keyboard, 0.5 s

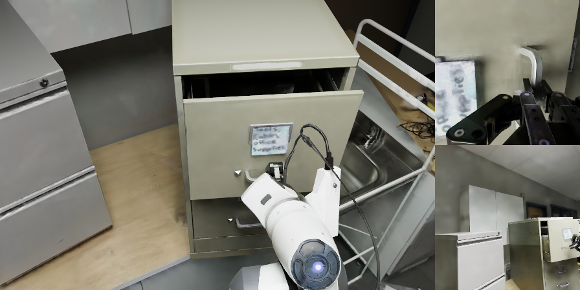R 117 664 555, -7 50 87, 4 87 -50, 12. Camera 1200, 0 71 71, 100 -1 0

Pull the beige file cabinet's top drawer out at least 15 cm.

> d3 s43 x12
